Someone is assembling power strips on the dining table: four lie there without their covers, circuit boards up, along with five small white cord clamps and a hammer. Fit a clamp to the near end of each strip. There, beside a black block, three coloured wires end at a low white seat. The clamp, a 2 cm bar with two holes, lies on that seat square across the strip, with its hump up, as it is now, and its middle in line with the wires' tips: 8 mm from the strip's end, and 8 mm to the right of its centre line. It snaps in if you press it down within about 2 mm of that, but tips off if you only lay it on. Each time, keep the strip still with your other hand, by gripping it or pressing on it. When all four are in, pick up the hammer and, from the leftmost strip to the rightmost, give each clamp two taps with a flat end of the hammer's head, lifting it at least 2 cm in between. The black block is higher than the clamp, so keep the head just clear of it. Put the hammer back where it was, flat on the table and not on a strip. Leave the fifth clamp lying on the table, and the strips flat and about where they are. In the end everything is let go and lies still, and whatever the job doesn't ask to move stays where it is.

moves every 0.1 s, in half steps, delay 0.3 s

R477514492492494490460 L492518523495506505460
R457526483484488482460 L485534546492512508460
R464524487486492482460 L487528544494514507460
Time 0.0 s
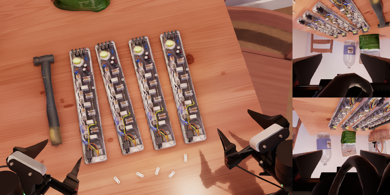C571 R548734317450542576415494447088 L451728297541550577411504545088

R471520491489496485466 L491522545498516508460
R465522490488494483478 L489528553496518509466
R460524486486492482492 L483538560493518513483
R477516492491496487500 L491522539496514507500
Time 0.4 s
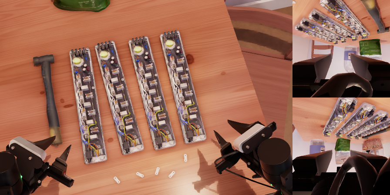C571 R541738313449554567420498440028 L448735305543557570414503550026

R477516492491496487500 L491524539496514507500
R465520490487494485500 L488530551494518509500
R458526486486492482500 L484544558489518510500
R475514492491496487500 L491528535494514507500
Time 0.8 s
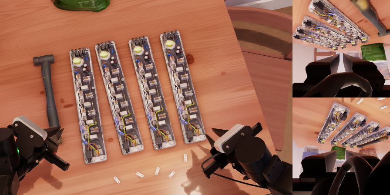C571 R534742311452564559423502436020 L445741314545563563418501557007

R475514492491496487500 L492528533494514507500
R465520490487494485500 L487534546492516508500
R461528484486490480500 L482546555487518509500
R476518490491494487500 L489532530490512506500
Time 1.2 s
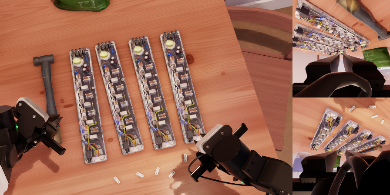C571 R528746308455573551427504431020 L442747323546569556423499564007

R466522486487492485500 L496512507496506501500
R449530479480488479500
R461526482484490482500
R462526480484490482500 L500504498
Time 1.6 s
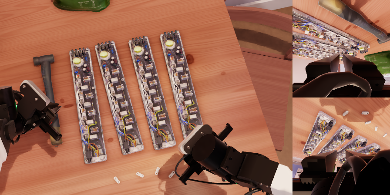C571 R521750306461581543432506427020 L440753330546574549428499570007

R449532479481488477500 L500504500
R461530482484490482500
R464530479482488479500
R452532476481486475500
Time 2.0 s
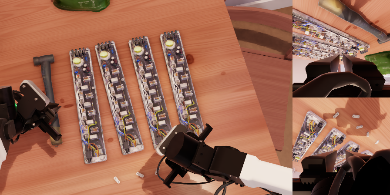C571 R511756302470591530439507421020 L440754330546574548428499570007

R464530479484488480500
R472530481484488480500
R469530482482488479500
R468532480482488479500
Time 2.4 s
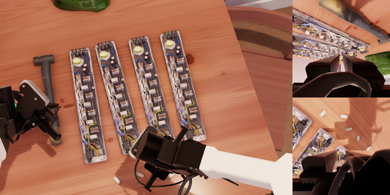C571 R503761298480596519446505416020 L440754330547574548429500570007

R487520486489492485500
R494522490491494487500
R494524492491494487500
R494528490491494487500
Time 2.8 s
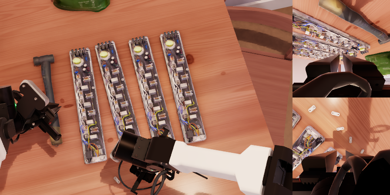C571 R497766296489599510451503413020 L440754330547574548429500570007

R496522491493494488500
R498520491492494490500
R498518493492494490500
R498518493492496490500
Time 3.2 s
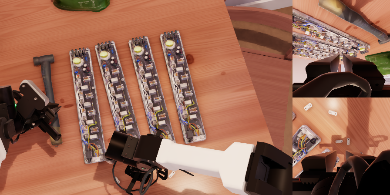C571 R495769295494600506454502411020 L440754330547574548429500570007

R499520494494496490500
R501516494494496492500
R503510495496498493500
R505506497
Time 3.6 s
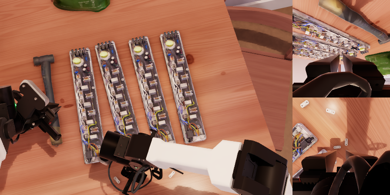C571 R493772295498600502456501410020 L440754330547574548429500570007

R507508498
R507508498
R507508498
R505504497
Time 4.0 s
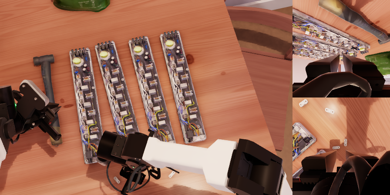C571 R493772294499600501457501410020 L440754330547574548429500570007

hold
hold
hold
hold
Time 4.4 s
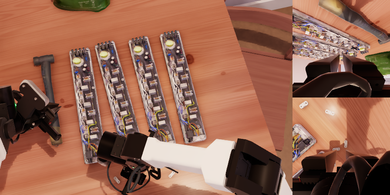C571 R494773294501600501457501410020 L440754330547574548429500570007

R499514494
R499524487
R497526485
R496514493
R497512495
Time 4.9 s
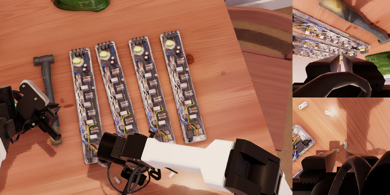C571 R494775293502600500458501409020 L440754330547574548429500570007

R499514496
R498516493
R497514495
R497514497
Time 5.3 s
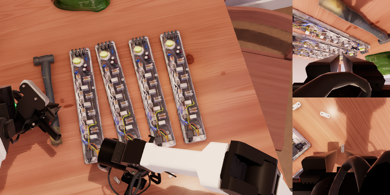C571 R494778291502600500458501409020 L440754330547574548429500570007

R498514501
R498512501
R498506501
hold
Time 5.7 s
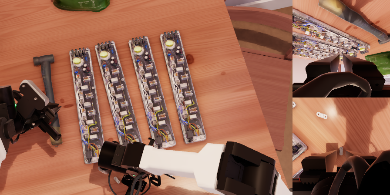C571 R494781290502600500458501409020 L440754330547574548429500570007

R500502500500502502494
R500502500500502502494
hold
hold
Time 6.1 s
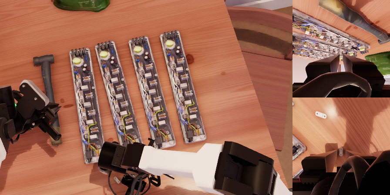C571 R494781291501600500458501409016 L440754330547574548429500570007

hold
hold
R500500498500500500485
R500500498500500500485
R500500498500500500494
